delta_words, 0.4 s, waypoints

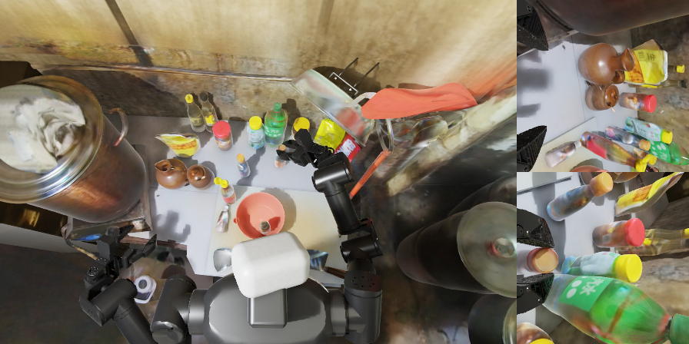R 79 1194 535, -59 65 48, 63 0 78, 33. L -435 1153 190, 32 59 74, 93 -6 -36, 92. Camera 1380, -1 94 34, 100 1 0

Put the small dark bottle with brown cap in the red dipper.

R right 2 up 28 near 4 ccw 3 close 33
